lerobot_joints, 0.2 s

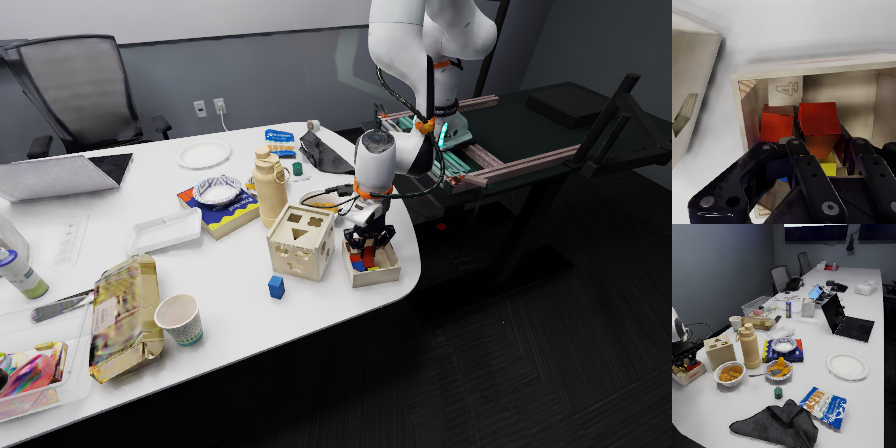R joints 29 40 9 -124 -20 165 -21, 404 352 51, 0 1 -100, -97 25 1, 29. Camera 710 888 732, -27 -68 -68, -93 36 0
{"j1.pos": 28.7, "j2.pos": 40.3, "j3.pos": 9.1, "j4.pos": -124.5, "j5.pos": -20.3, "j6.pos": 164.5, "j7.pos": -21.3, "grip.pos": 34}

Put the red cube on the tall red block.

{"j1.pos": 29.2, "j2.pos": 31.4, "j3.pos": 9.2, "j4.pos": -130.9, "j5.pos": -20.8, "j6.pos": 164.1, "j7.pos": -20.6, "grip.pos": 0}
